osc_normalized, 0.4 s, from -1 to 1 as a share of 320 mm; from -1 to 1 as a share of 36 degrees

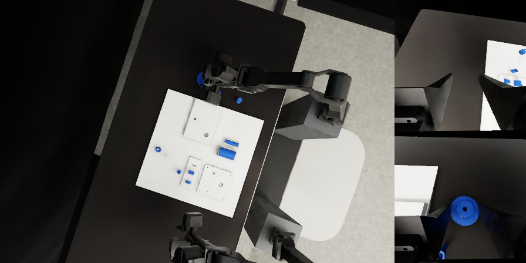R 481 -197 28, 64 7 -76, 11 -99 1, 53. L 359 347 136, 55 15 -82, 26 -97 0, 50. Camera 414 40 1196, 2 -4 -100, -93 -38 0

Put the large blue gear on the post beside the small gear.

[-0.002, 0.000, -0.001, 0.008, -0.009, 0.006, 0.50, 0.000, 0.000, 0.000, 0.000, 0.000, 0.000, -0.16]
